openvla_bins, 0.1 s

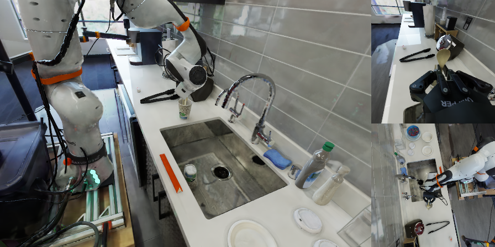R 7 -208 1008, -11 -10 99, 99 -5 11, 15. Camera 803, 6 -82 -57

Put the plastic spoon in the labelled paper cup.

128 127 129 129 127 129 0
